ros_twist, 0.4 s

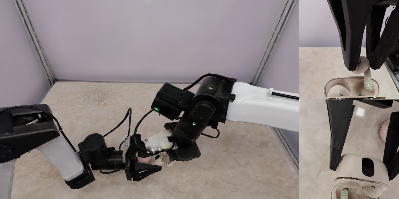R 163 -59 182, 9 23 -97, 94 29 16, 17. L 172 -18 140, 3 -100 4, -100 -3 2, 53. Camera -146 -6 657, 75 2 -66, 3 -100 0

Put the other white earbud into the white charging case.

right_twist: {linear: {x: 0.000, y: 0.001, z: 0.000}, angular: {x: -0.01, y: -0.01, z: 0.00}}
right_gripper: {position: 0.012}
left_twist: {linear: {x: 0.000, y: 0.000, z: 0.000}, angular: {x: 0.00, y: 0.00, z: 0.00}}
left_gripper: {position: 0.043}
